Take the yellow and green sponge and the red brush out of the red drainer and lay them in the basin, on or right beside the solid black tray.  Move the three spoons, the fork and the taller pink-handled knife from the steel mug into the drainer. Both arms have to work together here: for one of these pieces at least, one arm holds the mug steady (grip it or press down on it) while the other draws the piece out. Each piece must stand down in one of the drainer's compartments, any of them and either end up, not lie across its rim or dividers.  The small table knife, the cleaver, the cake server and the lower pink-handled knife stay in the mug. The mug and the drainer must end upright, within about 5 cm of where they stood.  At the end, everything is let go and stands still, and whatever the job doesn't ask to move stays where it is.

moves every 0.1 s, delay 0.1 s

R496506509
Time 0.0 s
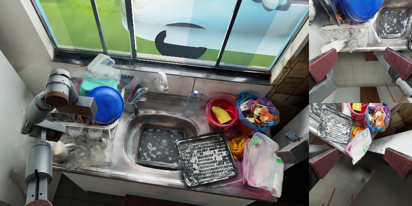C559 R620720332504596529585482549084e674703306 L420738370500600499599500483084e373726357

R493511517501500501500
R487521531501500502500e502507498
R483528542501500502500e499510500
R482533547501501502495
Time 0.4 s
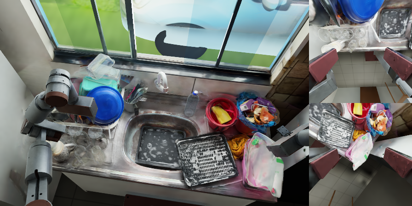C559 R616727342502595530586483548084e674707307 L420738370500600499599500483084e373726357

R480535550501500503495
R479536551501500503500
R479536551501501503500
R478537551501500503495
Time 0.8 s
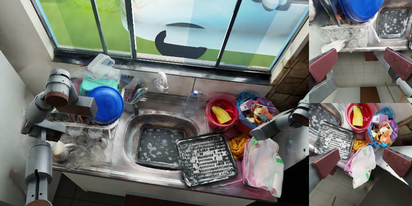C559 R608742363498595532587486547080e668717311 L420738370500600499599500483084e373726357

R478537551501500503500
R479537550501500503500
R479538550502500503500
R479539549502500503500
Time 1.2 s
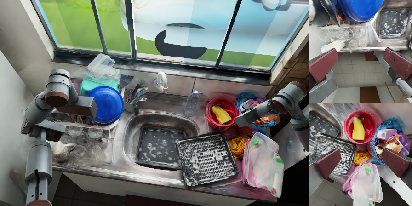C559 R599758385494594533588489547076e659726317 L420738370500600499599500483084e373726357

R479540549501500503500
R481540545501500503500
R483540541501500502500
R488536531501501501500
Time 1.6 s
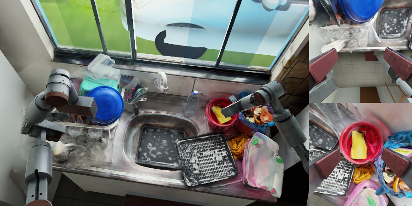C559 R590775405489593535588492547076e649735321 L420738370500600499599500483084e373726357

R491532522
R495523514
R497516508
R499507504
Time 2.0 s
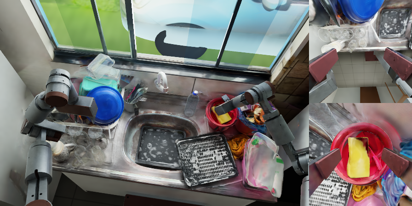C559 R587788413489593536589493546076e642740322 L420738370500600499599500483084e373726357

R500501502
R500498501
R501498501
R501498501
R501498501
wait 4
R497508503500499501495
R495517505500498501495
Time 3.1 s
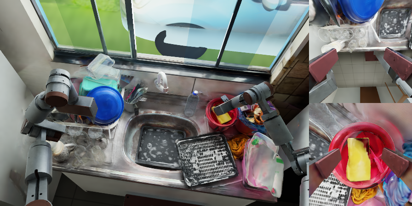C559 R587790414489593536588493546074e641741323 L420738370500600499599500483084e373726357

R494519505
R495518505
R497516505
R498514505
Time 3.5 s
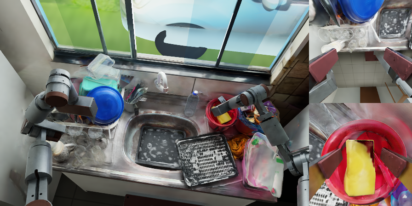C559 R585797416487592536588493547071e639743323 L420738370500600499599500483084e373726357

R499507503500499500460
R499502500500499500460
R499500500500500500477
R500500500500500500483
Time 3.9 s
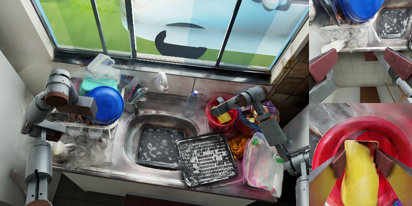C559 R584799417487592536587493548047e638744323 L420738370500600499599500483084e373726357

R500500500500500500483
R500500500500500500483
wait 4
R500489501
R499478501
R489470498
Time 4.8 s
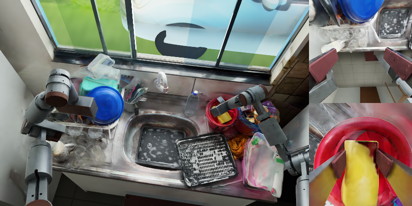C559 R584797417488593536587493548047e637743323 L420738370500600499599500483084e373726357

R478467495
R459481486499498500490
R444496478
R437504475499498500490
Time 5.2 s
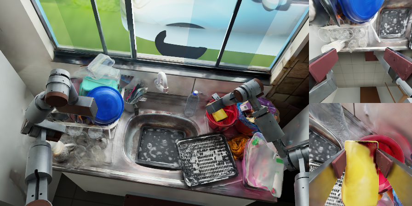C559 R572787413487593535587494549047e632739327 L420738370500600499599500483084e373726357

R437506475500497500490
R438510475500497501490
R439514476
R439517476500497501490
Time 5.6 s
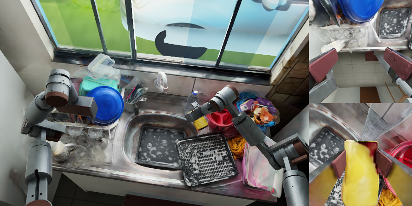C559 R546790403485593534586495551047e619743328 L420738370500600499599500483084e373726357

R438518476501497501490
R440523477501498502490
R441526477500497502490
R445532478501496502490
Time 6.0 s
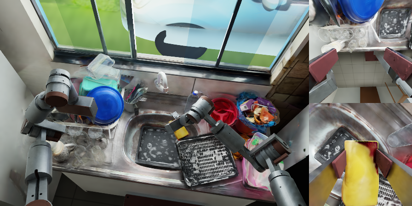C559 R521799393482592534584496554047e604748327 L420738370500600499599500483084e373726357

R447536479502496503490
R455545482502496504490
R460551484503495505490
R471550487504495505490
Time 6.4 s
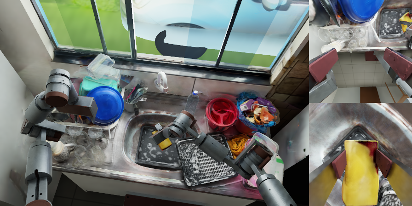C559 R500816385475590536581499558047e592757322 L420738370500600499599500483084e373726357

R480547489503495504490
R488539493502496503490
R493532496501498502490
R497528498
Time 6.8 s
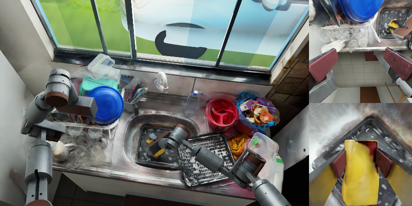C559 R493834382468587538578501563047e590767315 L420738370500600499599500483084e373726357

R499526499
R500522499
R499518499
R499510500
